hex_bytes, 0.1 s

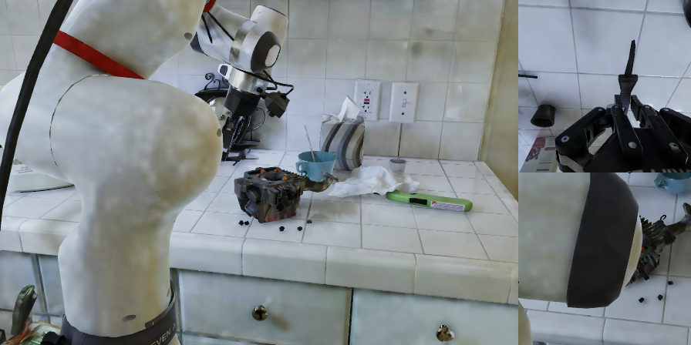R -86 340 1082, -34 94 5, -15 0 -99, 21. Camera 429, 0 34 94, 100 0 0

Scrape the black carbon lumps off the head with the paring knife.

7DE7AA85E80C800821FFF
